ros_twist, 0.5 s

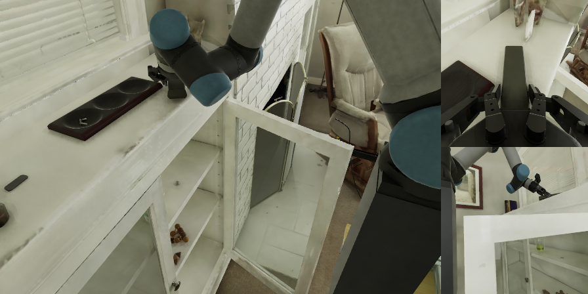R 613 -123 741, 40 -60 -69, -84 -55 0, 48. Camera 153 547 1101, 35 -73 -59, -90 -43 0

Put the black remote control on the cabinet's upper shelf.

twist: {linear: {x: 0.001, y: 0.000, z: 0.001}, angular: {x: 0.00, y: -0.01, z: -0.01}}
gripper: {position: 0.008}
